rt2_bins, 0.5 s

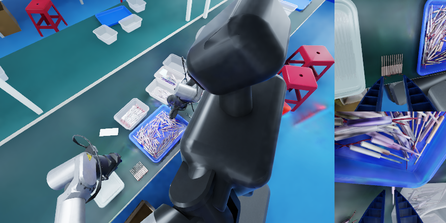R 279 -260 31, 35 -15 -92, 93 15 33, 14. L 335 213 151, -6 -32 -94, -20 -92 33, 29. Camera 62 257 917, 22 -45 -86, -90 -44 0

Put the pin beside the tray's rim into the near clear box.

0 137 125 121 128 128 128 222 128 128 128 128 128 128 180
